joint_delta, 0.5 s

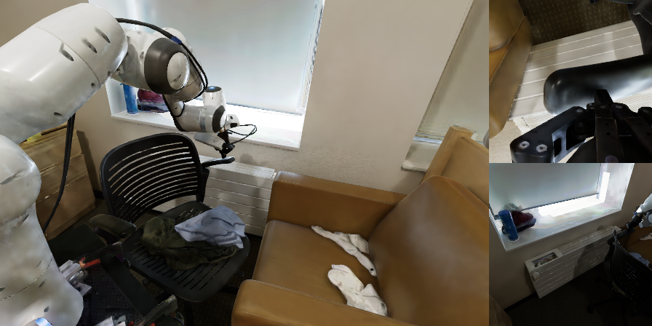R joints 11 58 9 -79 -15 155 18, 766 248 11, 31 9 -95, -15 99 4, 0. Camera 22 -429 526, 70 52 -48, 62 -78 7

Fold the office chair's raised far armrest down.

R498526497506497528498500
